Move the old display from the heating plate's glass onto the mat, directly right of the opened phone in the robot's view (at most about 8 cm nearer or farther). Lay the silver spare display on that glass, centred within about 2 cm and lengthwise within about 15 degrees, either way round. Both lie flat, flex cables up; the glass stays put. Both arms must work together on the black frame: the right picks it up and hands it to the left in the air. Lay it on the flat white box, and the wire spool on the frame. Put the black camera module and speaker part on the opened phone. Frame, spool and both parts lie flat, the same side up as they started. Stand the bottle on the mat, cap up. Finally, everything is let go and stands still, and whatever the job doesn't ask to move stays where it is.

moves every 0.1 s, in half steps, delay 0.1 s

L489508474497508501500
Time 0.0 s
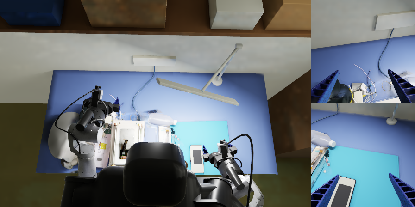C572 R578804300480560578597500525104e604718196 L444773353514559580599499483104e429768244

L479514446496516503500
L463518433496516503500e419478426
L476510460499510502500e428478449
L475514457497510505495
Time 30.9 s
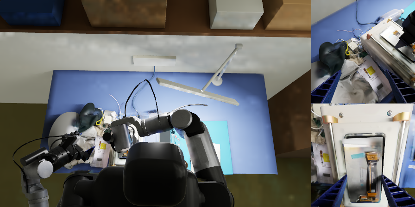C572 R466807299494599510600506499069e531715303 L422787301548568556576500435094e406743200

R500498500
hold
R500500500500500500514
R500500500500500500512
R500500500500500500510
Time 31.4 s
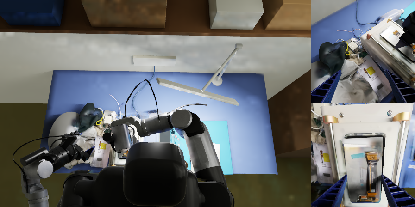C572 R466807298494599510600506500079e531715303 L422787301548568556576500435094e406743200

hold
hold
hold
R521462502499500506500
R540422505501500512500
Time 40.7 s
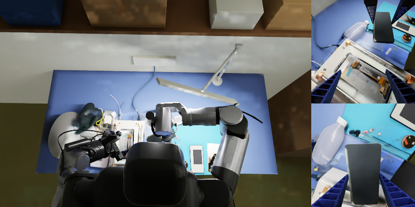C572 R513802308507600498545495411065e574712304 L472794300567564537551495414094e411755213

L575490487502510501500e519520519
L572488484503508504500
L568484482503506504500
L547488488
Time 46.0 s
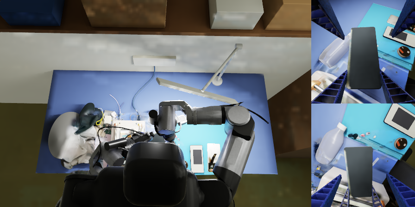C572 R517795307508600497545494411094e577708303 L503802302567566534546499411065e419764226

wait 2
L475488487
L450476474
L440472468
L465482481
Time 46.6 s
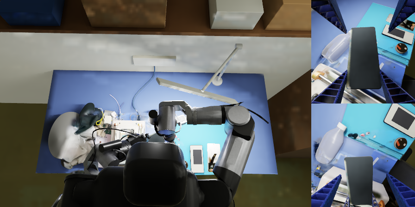C572 R517795307508600497545494411094e577707303 L494799298567566534546498411065e413760221

L459492488501498498490
L443494484501496494490
L427498480500492496490
L425500488499486493490
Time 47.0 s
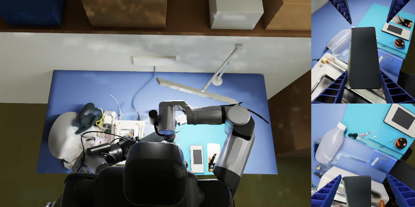C572 R517795307508600497545494411094e577707303 L483797295568563537550497413065e405751213

L426502495500482491490
L420508497500480491490
L453508496498488495490
L450508492498484499490
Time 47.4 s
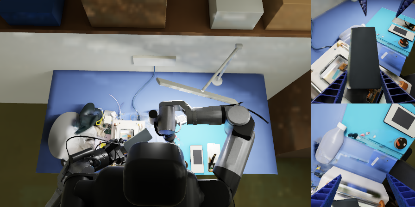C572 R517795307508600497545494411094e577707303 L471798295568559544558494419065e400741204

L439498486499476497490
L437502483498476499490
L438502481500474500490
L433502476499470502490e505434451
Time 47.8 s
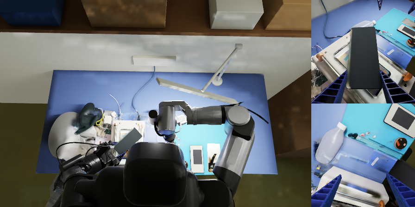C572 R517795307508600497545494411094e577707303 L459797293560558555571494430065e401732196

L450504478497478501490e499444468
L453504478497478501490
L438504476497470501490
L453506478497478501490e502454479
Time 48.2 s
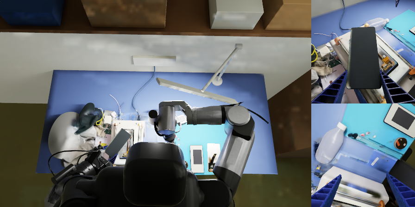C572 R517795307508600497545494411094e577707303 L448797289548559565583493445065e403722188

L455506479495476504490e512462477
L446504474493468505490
L441498474492464507490
L443494475491466509490
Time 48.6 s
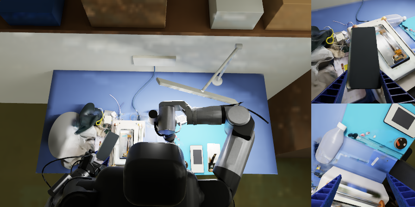C572 R517795307508600497545494411094e577707303 L437798284531563571593495464065e412717181

L453520478494470508490
L460546481494472508490
L476544485494482503490
L494548495498492499490
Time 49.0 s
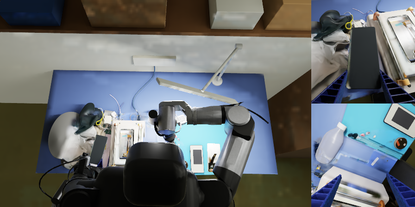C572 R517795307508600497545494411094e577707303 L428804280514568572598498482065e425720176

L499564497
L502570496
L504546497
L504538497
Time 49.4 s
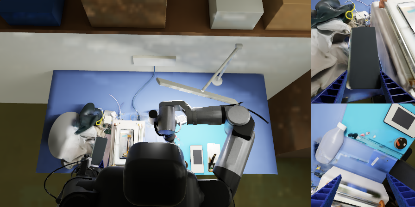C572 R517795307508600497545494411094e577707303 L428816280514568572599498483065e425726178

L503538499
L503536499
L503528499
L503524499
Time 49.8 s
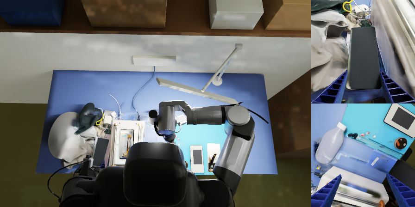C572 R517795307508600497545494411094e577707303 L428823280513568572599498483065e424730180

L502520496
L503516499
L503514499
L503512499
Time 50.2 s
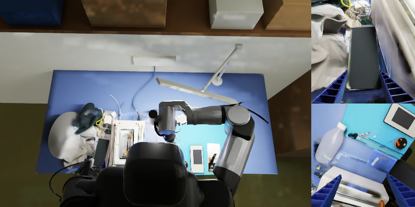C572 R517795307508600497545494411094e577707303 L428825280514568572599498483065e423731182

L501514498
L501512498
L503508499
L503504499
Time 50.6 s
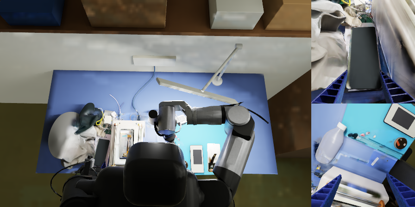C572 R517795307508600497545494411094e577707303 L428827280514568572599498483065e422732182

hold
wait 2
L503504499
L503510499
L501508498
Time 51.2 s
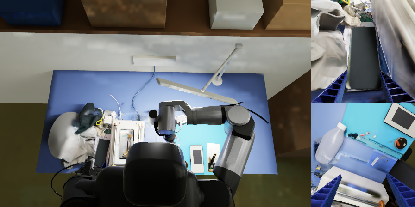C572 R517795307508600497545494411094e577707303 L429828280514568572599498483065e421733183

L501508498
L503510499
L503510499
L501506498
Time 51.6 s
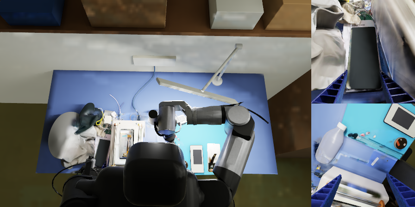C572 R517795307508600497545494411094e577707303 L429830280514568572599498483065e421734183

L500506500
L500506500
L501506498
L501508498
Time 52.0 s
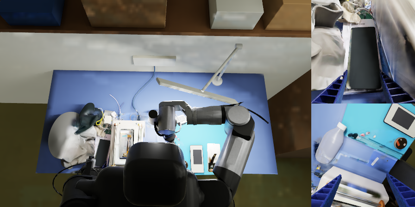C572 R517795307508600497545494411094e577707303 L429831280514567573599498483065e420734184

L501508498
L500500500
L500500500
hold
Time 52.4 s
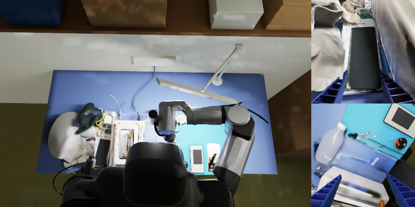C572 R517795307508600497545494411094e577707303 L429831281514568572599498483065e420735184

hold
L500500500500500500514
L500500500500500500509
L500500500500500500507
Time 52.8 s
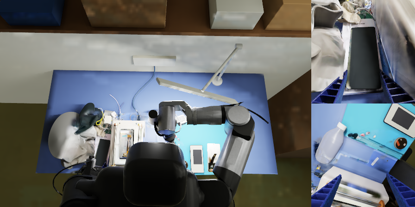C572 R517795307508600497545494411094e577707303 L429831281514567573599498483073e421734184

hold
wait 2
L499458497
L497416496
L495390509
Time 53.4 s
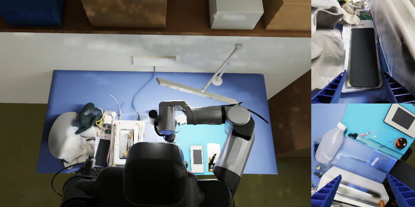C572 R517795307508600497545494411094e577707303 L429824280514568572598498483073e423731182

L497390514
L501402523504514502500
L503416529504528502500e412454513
L504428531502536501500e381452533
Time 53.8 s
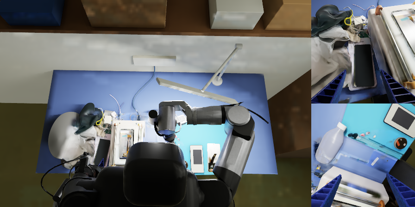C572 R517795307508600497545494411094e577707303 L428804283520568571597498474073e419721180

L506434532502538501500
L505436534502538501500
L506436532502536501500
L503460520502522501500
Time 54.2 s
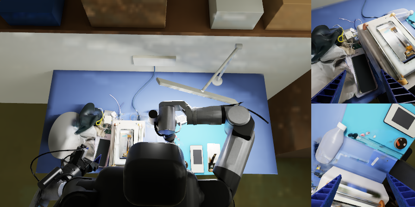C572 R517795307508600497545494411094e577707303 L429792289539567563587497450073e399712187

L501486507502506501500
hold
hold
hold
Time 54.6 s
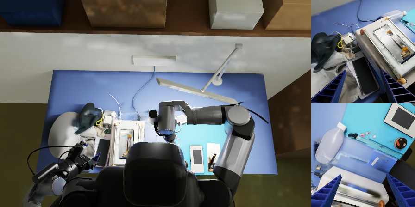C572 R517795307508600497545494411094e578708303 L429790290540567562585498448073e394708191

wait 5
R499506506503504504500e505504498
R492520520507512508500e513514493
R487538538512526515500e521530486
R485552555517536520500e532542478
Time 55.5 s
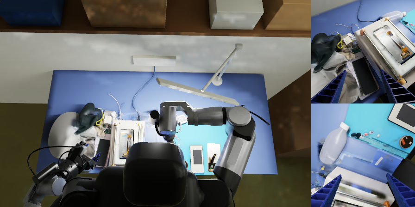C572 R515798311501600503537502407094e580711301 L430790290540567562585498448073e394708191

R491558565519542524500e538548470
R494560567521542529500e542550463
R505558564521542529500e545550458
R513554552517538527500e541548456
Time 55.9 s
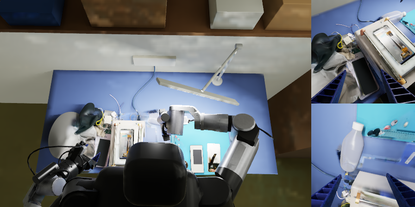C572 R513811327483596523502524403094e588721294 L430790290540567562585498448073e394708191

R517548541515532524500e537542456
R519540528512526520500e530534459
R517528516508518515500e524526467
R514518507504510509500e516514479
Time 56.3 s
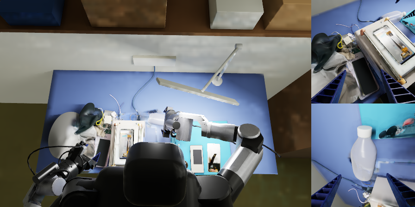C572 R515817333476591533484530406094e593727288 L430790290540567562585498448073e394708191

R507508504503504504500e506506492
R504504500
R503504499
R503502499
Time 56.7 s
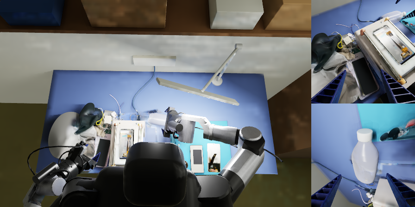C572 R516819333475590535482531407094e594729286 L430790290540567562585498448073e394708191

R503502499
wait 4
R496512503
R493522505
R490528506
R492528507498502499500
R495524506
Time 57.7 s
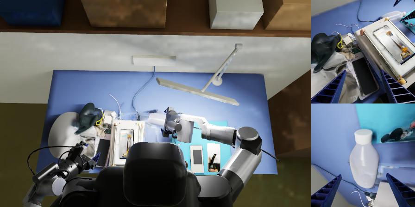C572 R515823335475591535481531407094e592731286 L430790290540567562585498448073e394708191

R494522508500500500494
R493526510500500500494
R493528510
R493526510
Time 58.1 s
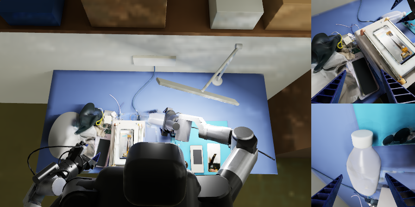C572 R513828336475591535480530407089e589734287 L430790290540567562585498448073e394708191

R494522508
R495512504500498500460
R499504502500498500460
R499500502500500500460
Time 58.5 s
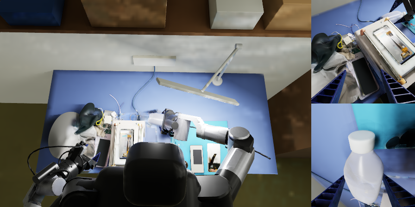C572 R513831337475591534481530407065e587735287 L430790290540567562585498448073e394708191

R499498502501500498460
R499498502501500498460
R499500502500500500460
R499500502500500500460
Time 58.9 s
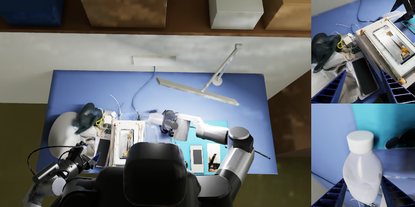C572 R513831337476591534481530407063e587735287 L430790290540567562585498448073e394708191

R503482495
R507464488
R514436478503498499490
R516420470504496497490
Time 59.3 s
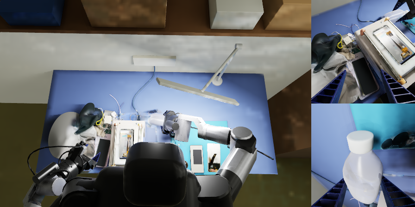C572 R515825334477591534481530407063e590732287 L430790290540567562585498448073e394708191

R518430474507490486490
R516444482509486478490
R519452485509484473490
R521456486509484471490
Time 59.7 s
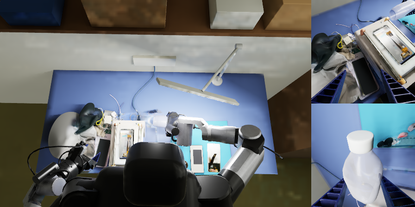C572 R521814329489592537493537407063e593725289 L430790290540567562585498448073e394708191

R520456488511484470490
R519458485510482472490
R519458485509482471490
R519458485509484471490
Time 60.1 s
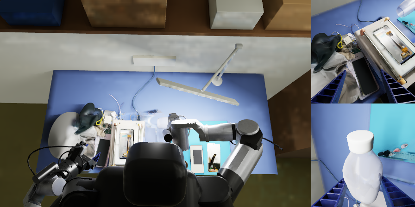C572 R527806327505590543512542410063e590721293 L430790290540567562585498448073e394708191

R507474490506490485490
R499492497502496496490
hold
hold
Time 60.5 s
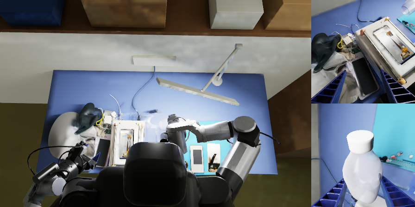C572 R528803325509589545519543412063e588720295 L430790290540567562585498448073e394708191

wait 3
R498498504e501502498
R494500508504496502490e503510495
R487504516507494504490e507522488
R483510520508492506490e508532480
R482512526512490507490e512542473
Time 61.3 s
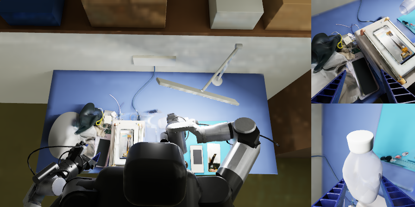C572 R525804330504586551523549416063e589725291 L430790290540567562585498448073e394708191

R488512532515490506490e514548464
R495512536516490504490e516554456
R507512542521492500490e516558448
R521512542523492494490e516560439
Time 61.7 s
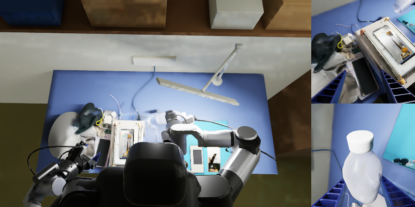C572 R524805337499579562529559425063e592734284 L430790290540567562585498448073e394708191

R539514538523494490490e517558430
R560516536524496483490e517554421
R582518529524498476490e516550414
R599518518523498469490e514544408
